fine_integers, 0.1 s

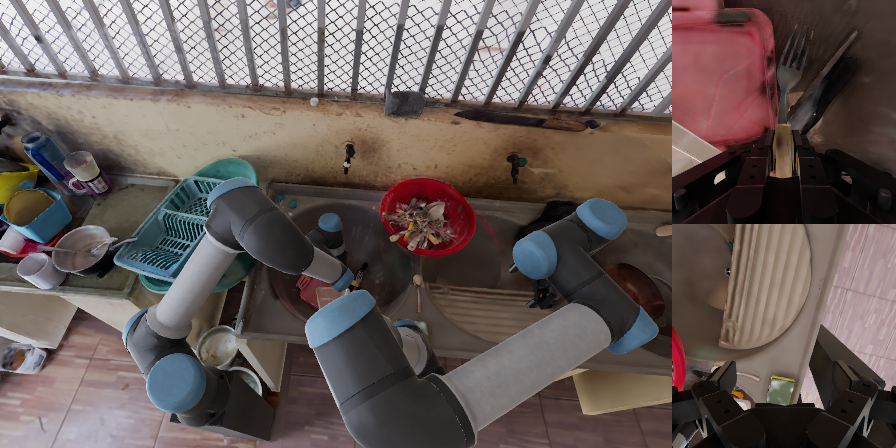R 267 -494 294, -2 3 -100, -97 -23 2, 85. L 480 -45 -165, -20 -15 -97, 91 -39 -13, 15. Camera -118 -49 1072, 56 2 -83, 8 -100 2
26671,-49432,29374,-24532,19437,620,8498,47990,-4452,-16492,25755,17285,-4007,1459

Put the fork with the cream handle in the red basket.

26678,-49444,29379,-24529,19433,632,8499,48172,-4464,-16134,25694,17267,-3959,21
